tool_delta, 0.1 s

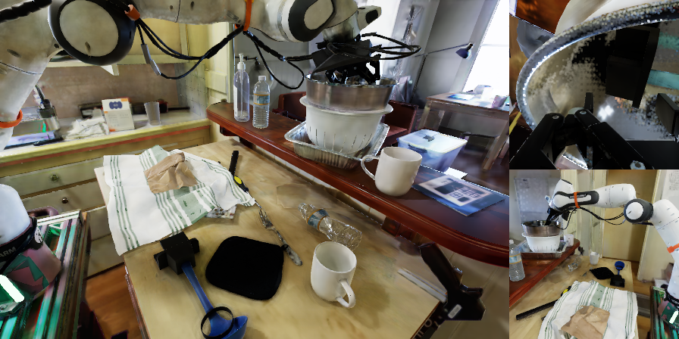R 301 130 726, 51 83 24, -75 30 58, 63. Camera 483, 1 47 88, 100 -3 0

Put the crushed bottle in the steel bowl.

R482490452504491503499
